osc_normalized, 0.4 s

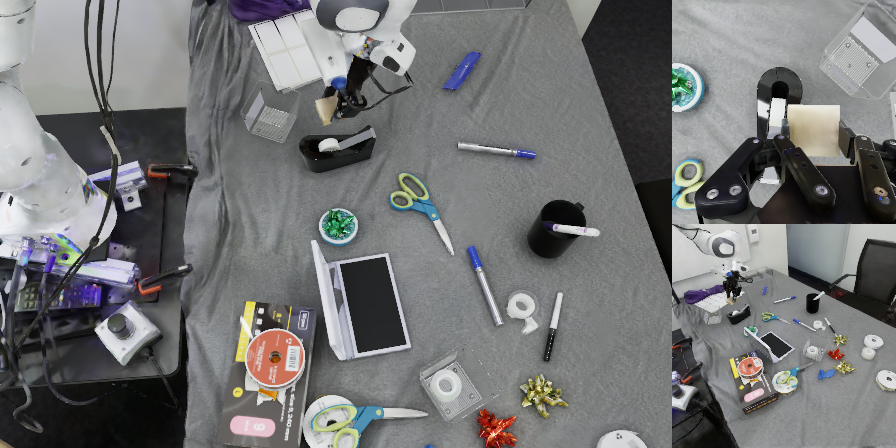R 494 183 128, -35 -6 -93, -26 96 3, 51. Camera 448 -536 1046, 3 45 -89, 100 -7 0

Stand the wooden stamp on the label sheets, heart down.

[-0.136, 0.667, 0.003, -0.002, -0.003, -0.337, 0.75]
